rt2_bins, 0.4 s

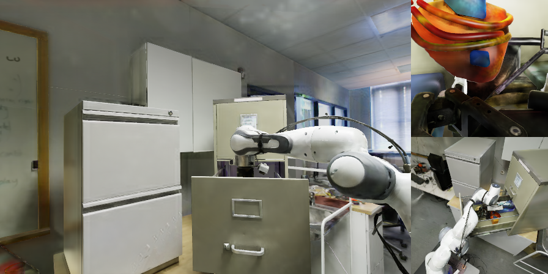R 660 -143 260, -4 4 -100, -58 81 6, 88. Camera 36 510 545, 82 -58 2, -58 -82 -2

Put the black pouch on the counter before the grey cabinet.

0 128 129 128 128 128 129 0
